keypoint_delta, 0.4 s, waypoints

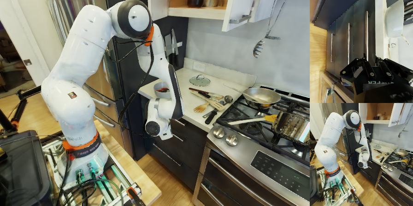R 73 665 754, 27 55 79, 42 -81 41, 31. Camera 627, -2 58 82, 100 3 0

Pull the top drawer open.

R525545562503501499505493502
